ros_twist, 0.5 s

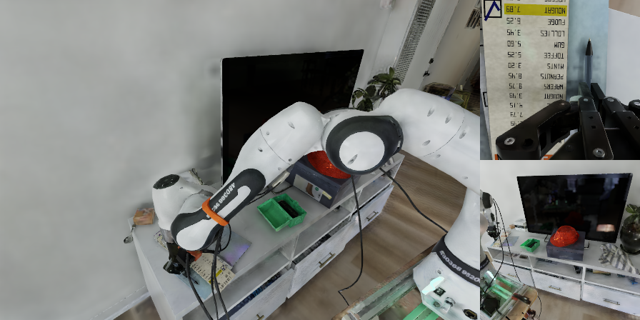R 559 -407 21, -4 13 -99, 90 44 2, 7. Camera 644 51 731, -42 -74 -53, -89 46 5

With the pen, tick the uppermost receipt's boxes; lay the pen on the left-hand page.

twist: {linear: {x: 0.002, y: -0.001, z: -0.001}, angular: {x: 0.00, y: 0.01, z: -0.01}}
gripper: {position: 0.000}
